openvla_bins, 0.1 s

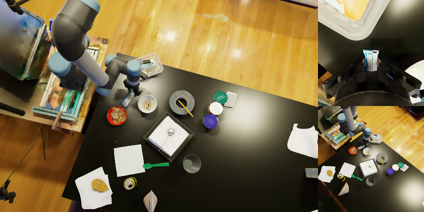R -167 -86 1450, -13 41 90, 81 57 -14, 37. Camera 1405, 0 -26 -97

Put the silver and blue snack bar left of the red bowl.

128 128 127 128 128 130 153
